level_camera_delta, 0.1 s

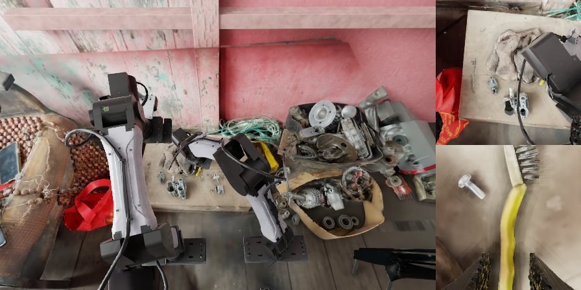R -51 856 456, 16 93 32, 92 -3 -39, 32. L -188 543 376, 0 90 44, 100 -1 2, 93. Camera 872, 1 85 53, 100 -1 0

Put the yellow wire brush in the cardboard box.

R500500508502500501468 L500500500500500500501
